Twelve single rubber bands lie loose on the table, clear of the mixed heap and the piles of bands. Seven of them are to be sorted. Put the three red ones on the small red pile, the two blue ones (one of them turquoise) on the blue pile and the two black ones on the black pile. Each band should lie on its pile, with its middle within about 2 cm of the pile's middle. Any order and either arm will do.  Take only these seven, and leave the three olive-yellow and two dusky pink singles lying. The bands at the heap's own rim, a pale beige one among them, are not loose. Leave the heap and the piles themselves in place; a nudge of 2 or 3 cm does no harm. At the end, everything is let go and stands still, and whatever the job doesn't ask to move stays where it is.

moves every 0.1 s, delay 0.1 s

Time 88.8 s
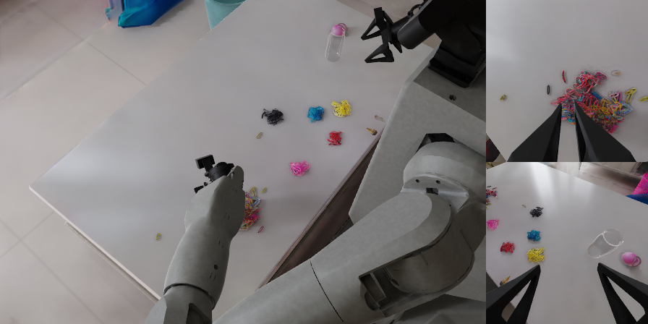C559 R593765512425567501501500600089e705656473 L480789395480595522591509541020e475707280

L483504489e492484496
L490503493e491484500
L488500499
L485498504
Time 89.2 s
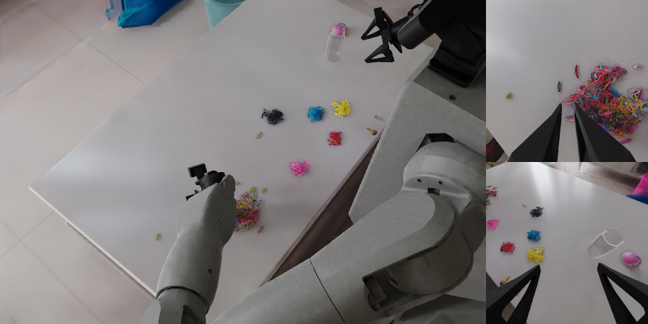C559 R593765512425567501501500600089e705656473 L475791391481596521591510540020e473702278

L490503500
L496507499e495494505
L500508501e495494507
L497504505
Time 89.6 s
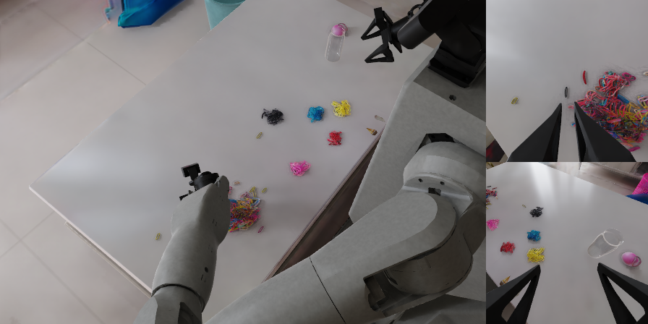C559 R593765512425567501501500600089e705656473 L472794390480596521591510540020e472701279

L495500510
L499504507
L501504504
L502502502
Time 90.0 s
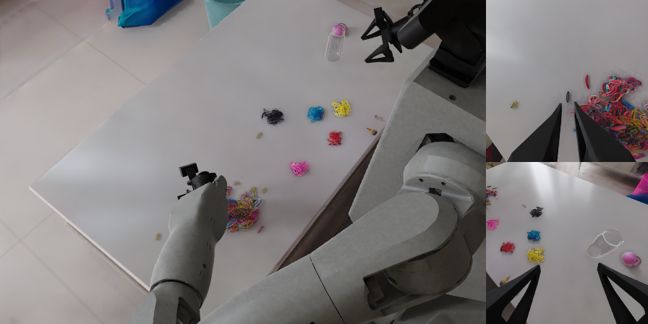C559 R593765512425567501501500600089e705656473 L470794392479595522591510541020e471701281

L502501502
L502500501
L502500501
hold
L500506502
L498510502500499499500
L498512502
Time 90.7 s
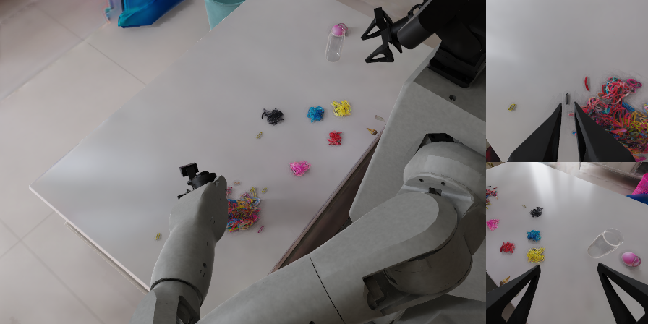C559 R593765512425567501501500600089e705656473 L470796393480595522591510541020e471701281

L499511502
L500508501
L500506501
L500504500
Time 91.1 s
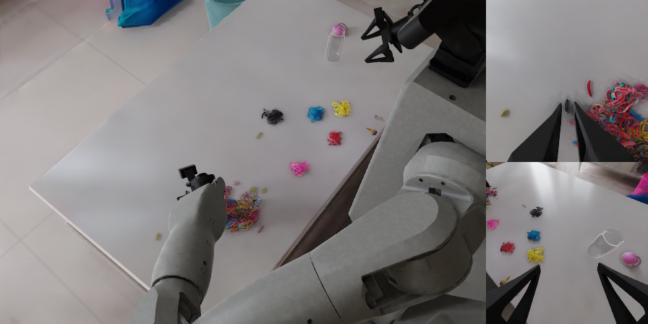C559 R593765512425567501501500600089e705656473 L469799394480596522590509542020e472703283

L500504499
L501504499
L501504499
L501504499500500500495
L501504499500500500495
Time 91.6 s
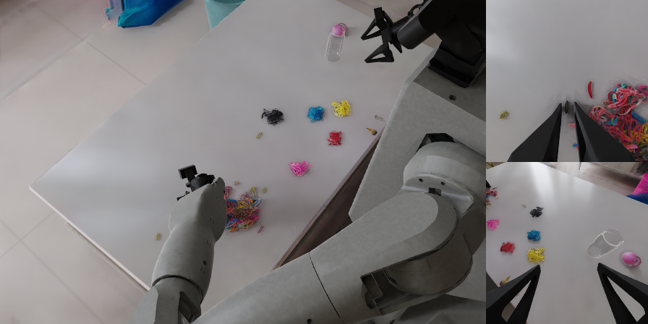C559 R593765512425567501501500600089e705656473 L469800394480595522590509542018e472703284

L500503499500500500493
L499503499500500501494
L498503498499500501495
L499503498499500500495
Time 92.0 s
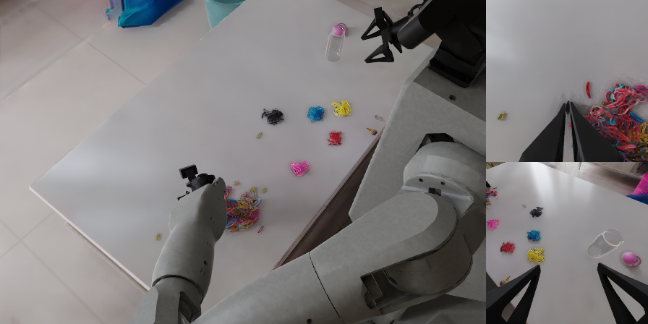C559 R593765512425567501501500600089e705656473 L469800394480595523591509541006e472703284

L500503498500500500495
L501503499
L501504499
L501504498
L501498499500500500506
L500492499
L500482498
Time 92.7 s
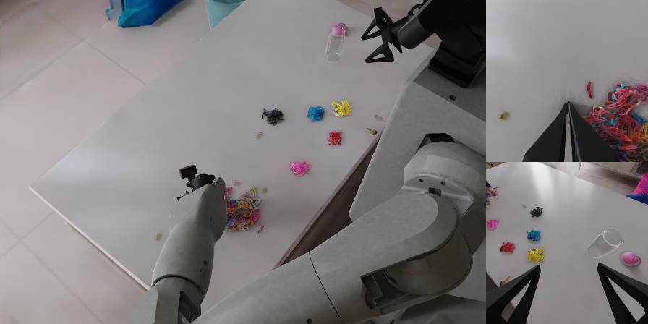C559 R593765512425567501501500600089e705656473 L469800394480595522591509541004e472703283

L500473498
L496479499
L494490500
L497499498
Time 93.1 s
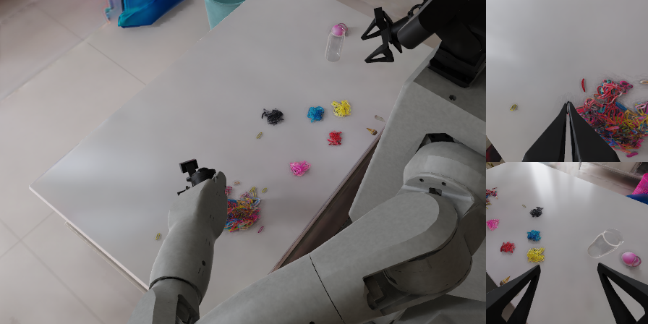C559 R593765512425567501501500600089e705656473 L470792395480595523591509541004e471700282

L500501497
hold
hold
hold
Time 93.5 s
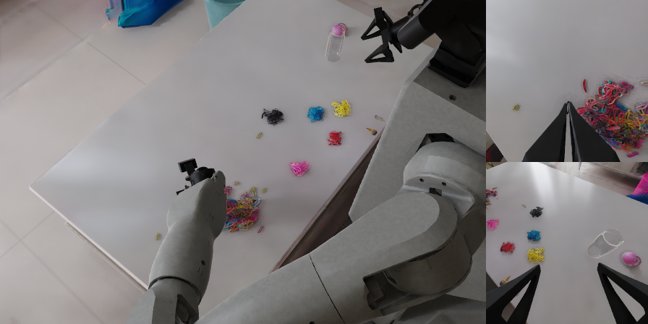C559 R593765512425567501501500600089e705656473 L469792394480595523591509541004e471700282

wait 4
L504494507500500500508
L509487513
L515487524500502500500
L521489533501504499500
L523493537502504500500
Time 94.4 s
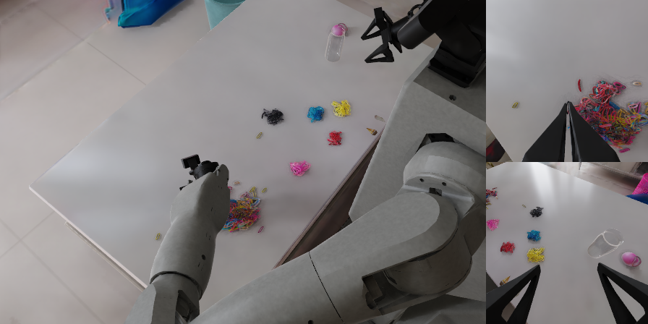C559 R593765512425567501501500600089e705656473 L473790398480596521591510541004e470701285

L522496535502503500500e494504533
L522498533501503500500e494503534
L518495535
L517494538502503501500
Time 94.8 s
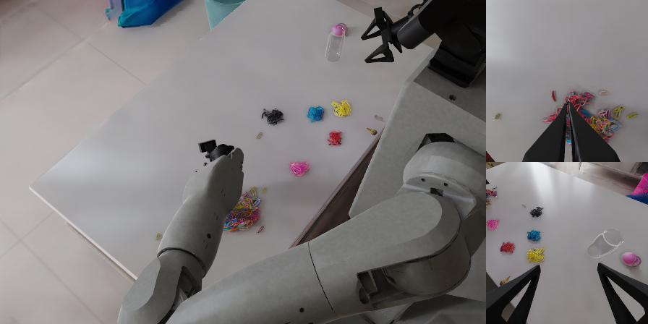C559 R593765512425567501501500600089e705656473 L482790409482596522593509537004e469704297

L521496536501503499500
L522498533501503500500
L522499533501504500500e499501536
L522498533501504500500e499499537
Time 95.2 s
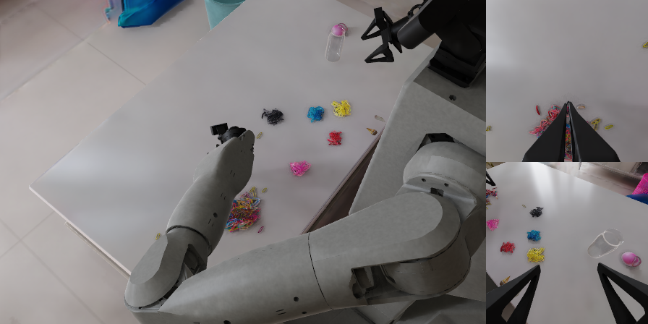C559 R593765512425567501501500600089e705656473 L490789421483596523594509534004e470707309

L519494536501503500500
L518493537502503500500
L521497535501504500500
L522498532500504500500
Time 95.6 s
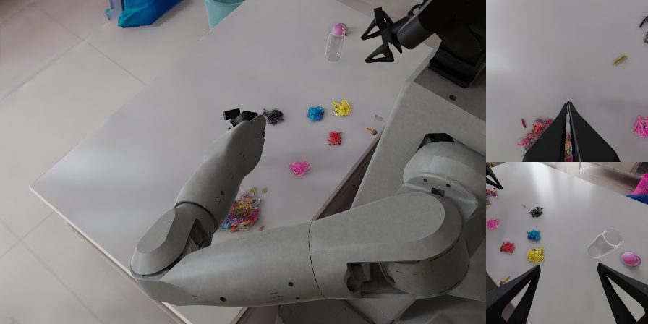C559 R593765512425567501501500600089e705656473 L497789433484596524595509530004e471708322

L522498533500503500500e505498537
L522497533501503500500e505496538
L520495535502503501500
L520494536502503500500
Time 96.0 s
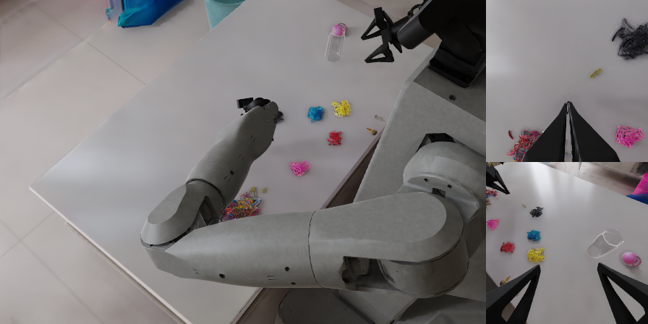C559 R593765512425567501501500600089e705656473 L505789444485596524596509525004e473709335

L522497534501503500500
L523498533500503500500
L523497533501503500500e512496536
L523497533501503500500e512494536
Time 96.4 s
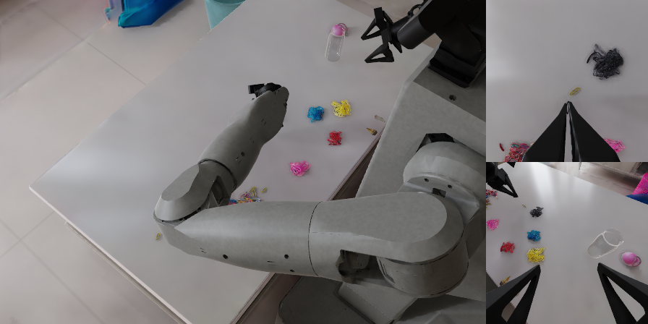C559 R593765512425567501501500600089e705656473 L513789456485596524597509522004e478710347

L521495534
L521498534501502500500
L522501531
L516501521
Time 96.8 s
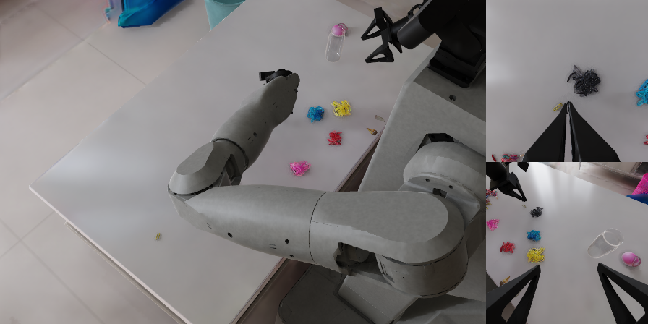C559 R593765512425567501501500600089e705656473 L520789467485596525597510520004e483709358

L513504516
L509508513e510500514
L507510513e510501514
L509506511
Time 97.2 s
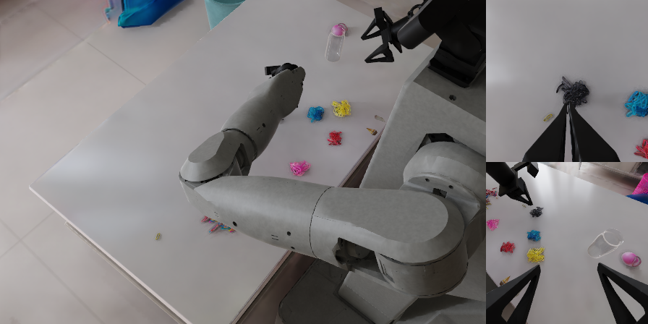C559 R593765512425567501501500600089e705656473 L524792473486596525598509520004e488710365

L507504509
L504505506
L502508503
L502508502
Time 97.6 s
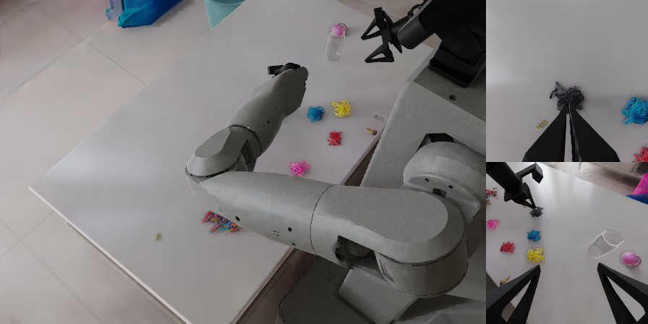C559 R593765512425567501501500600089e705656473 L526794476486596525598509520004e491711367

L503508502
L504504503
L503502503
L502502502e504507498
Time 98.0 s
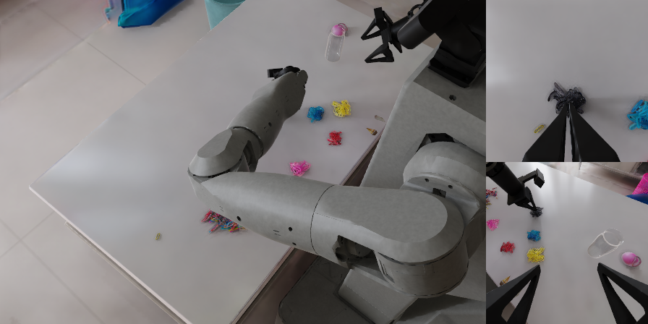C559 R593765512425567501501500600089e705656473 L526797476486596525598509520004e492712368

L502502502e504507498
L503503500
hold
hold
